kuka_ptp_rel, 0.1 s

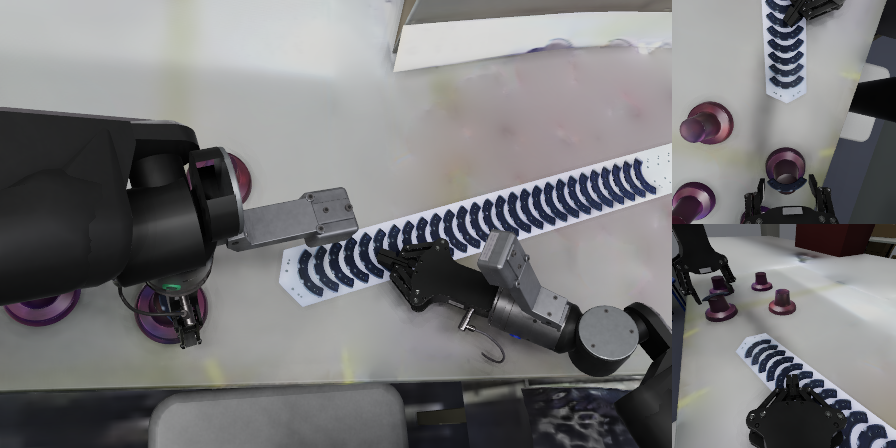R joints -22 28 -15 -101 4 1 36, 328 -53 11, 48 77 -42, 85 -53 1, 0. L joints -102 51 134 -123 -73 56 -4, 278 191 59, 0 0 -100, -97 -26 0, 67. Camera 142 192 706, 30 -25 -92, -8 -97 24

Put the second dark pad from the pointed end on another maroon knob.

L: PTP_REL {A1 -0.62, A2 0.02, A3 -0.26, A4 -0.43, A5 -0.38, A6 0.49, A7 -0.14}
L: GRIP(70.4)
